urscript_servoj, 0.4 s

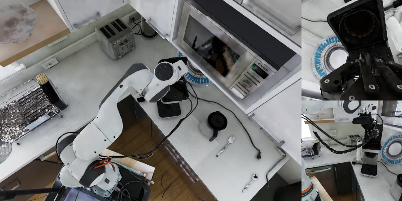R joints -17 -10 -7 -101 9 118 -32, 576 -223 656, 47 -4 -88, -7 99 -9, 12. Camera 59 -294 1513, 38 15 -91, 36 -93 0
servoj([-0.2958, -0.1702, -0.1222, -1.7570, 0.1624, 2.0657, -0.5640])
rq_move(220)

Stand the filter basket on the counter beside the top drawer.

servoj([-0.2949, -0.0987, -0.2216, -1.6665, 0.2122, 1.7595, -1.1607])
rq_move(197)
